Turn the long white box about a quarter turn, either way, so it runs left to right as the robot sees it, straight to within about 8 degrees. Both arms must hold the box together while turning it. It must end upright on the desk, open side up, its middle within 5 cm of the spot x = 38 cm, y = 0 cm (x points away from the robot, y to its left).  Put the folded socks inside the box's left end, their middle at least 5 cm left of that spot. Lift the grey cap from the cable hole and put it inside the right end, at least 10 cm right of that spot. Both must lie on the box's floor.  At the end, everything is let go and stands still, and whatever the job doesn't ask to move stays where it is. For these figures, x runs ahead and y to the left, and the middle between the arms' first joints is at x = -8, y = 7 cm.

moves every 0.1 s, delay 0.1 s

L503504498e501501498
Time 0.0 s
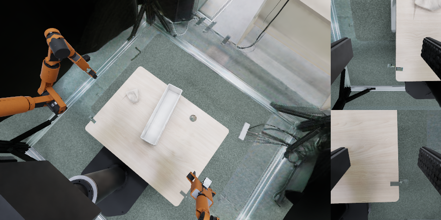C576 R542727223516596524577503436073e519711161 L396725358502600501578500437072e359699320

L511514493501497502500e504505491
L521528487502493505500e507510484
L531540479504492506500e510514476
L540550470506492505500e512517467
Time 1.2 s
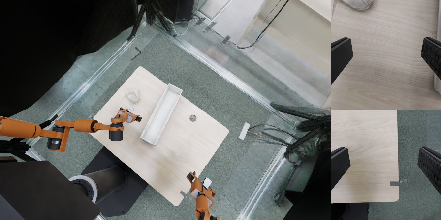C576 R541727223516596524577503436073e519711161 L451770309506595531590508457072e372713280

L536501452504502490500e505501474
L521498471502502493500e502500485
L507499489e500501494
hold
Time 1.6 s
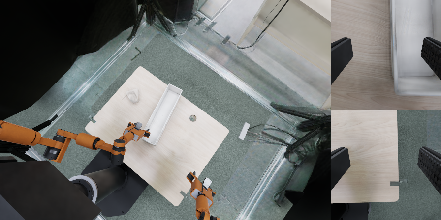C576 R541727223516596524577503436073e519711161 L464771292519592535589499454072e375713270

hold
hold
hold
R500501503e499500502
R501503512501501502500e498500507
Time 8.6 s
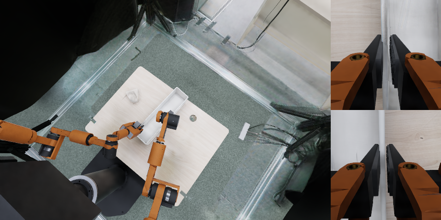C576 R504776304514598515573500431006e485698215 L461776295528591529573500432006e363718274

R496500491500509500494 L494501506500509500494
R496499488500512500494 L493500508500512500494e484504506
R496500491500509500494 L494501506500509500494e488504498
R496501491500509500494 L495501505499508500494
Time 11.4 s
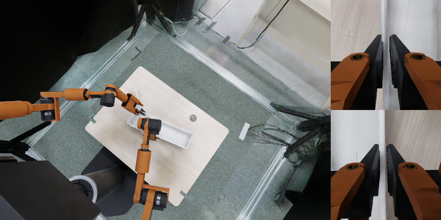C576 R488777277519598492460500408006e476704208 L465776314538591484461500408006e357704316

R494504495500508500494e506500500 L508501502500508500494e515493501
R495505497500506500494e509500501 L508503502500507500494e515495498
R496507496499508500494 L509507502500508500494
R496507496500507500494 L509506501500507500494
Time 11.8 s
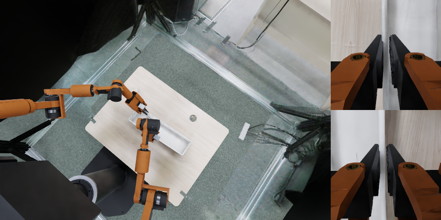C576 R485779275518598489445501416006e476704208 L468778315534591477446499416006e364700318

R497507497500505500494 L506506501500505500494
R498506499 L503505501
R499504500e508500501 L501503501
R500503499e511500500 L500503500
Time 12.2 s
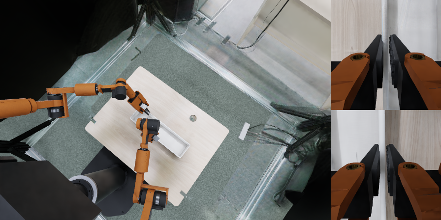C576 R484781274517598488439501421006e475704208 L471781316532591475439500421006e369697318

L500502500
R500501500500499500520 L500501501500499500520
R500501500500499500520 L501500501500499500520
R500500499500500500518 L500500501500499501517
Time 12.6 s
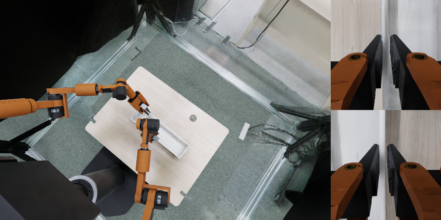C576 R484782274517598488439501421015e477704208 L471782316532591475438500421014e369697318

hold
hold
hold
hold
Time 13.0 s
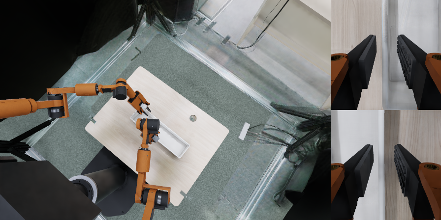C576 R484782274517598488439501421024e477704208 L471782316532591475439500421024e369697318

R500489500500500500531 L500489499499500500540
R500478500500500500531 L500478499499500500540
R500466500500500500522 L501465501500500500536
R500457501500500500505 L500457501501500500518
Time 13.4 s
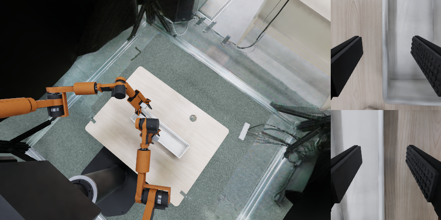C576 R484778274517598487439501421051e477704208 L471778316532591475439500421054e369696319

R500474501e510495506 L500474501501500500508
R500493501e508498503 L500493501
hold
hold
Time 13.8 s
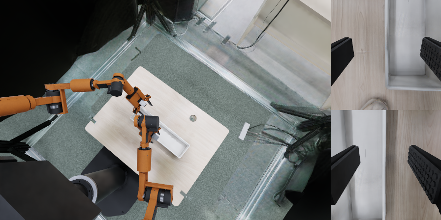C576 R484766275517598488439501421055e480702210 L471766316532591476439500421071e368694322

hold
R501500501500499500500e501500500
R506501504501495500500e501501498
R511501509503490499500e501503496
R516501513504486497500e502504495
R521501515504483496500e503504495
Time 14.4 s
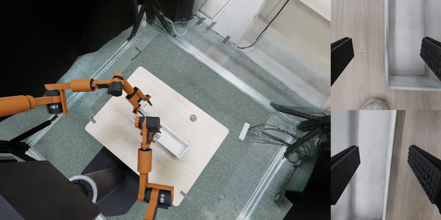C576 R486767276518598491446502416055e481703210 L471766316532591476439500421071e368694322

R524500518504480495500e503504494
R527499519504479494500e504505493
R528497518503478493500e504505492
R529495517502478491500e504505492
